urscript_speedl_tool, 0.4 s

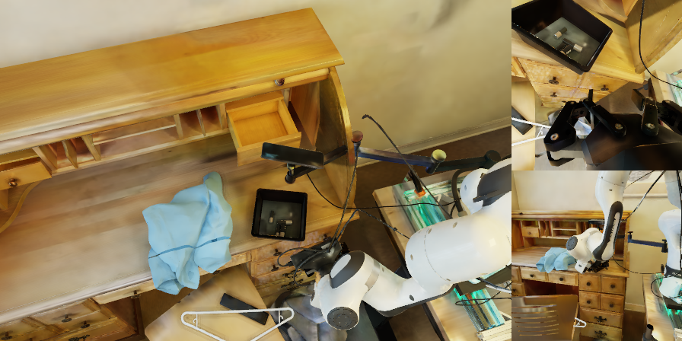R 209 1174 459, 4 66 75, 89 -37 28, 73. Camera 1411, 0 85 53, 100 0 0

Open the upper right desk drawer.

speedl(in_tool([-0.095, 0.011, 0.235, 0.31, 0.10, 0.33]), a=5)
rq_move(34)
